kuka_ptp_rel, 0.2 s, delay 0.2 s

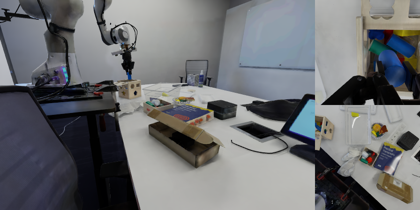R joints 61 27 -13 -126 -3 149 20, 377 379 201, 4 -13 -99, -50 86 -13, 29. Camera 143 -812 315, 36 88 -31, 93 -38 0

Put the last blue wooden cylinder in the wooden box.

PTP_REL {A1 -0.50, A2 3.36, A3 0.58, A4 0.81, A5 0.71, A6 2.58, A7 -0.17}
GRIP(0.1)
